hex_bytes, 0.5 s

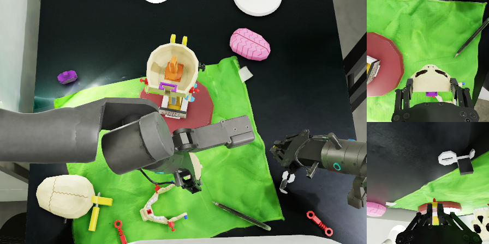R 189 830 210, -51 81 31, -55 -3 -83, 9. L 15 776 163, 28 96 9, 27 1 -96, 63. Camera 891, 0 95 31, 100 0 0

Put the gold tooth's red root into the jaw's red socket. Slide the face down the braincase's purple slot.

73F8C57E173A73B741FFF81079475F79F8369F5B45
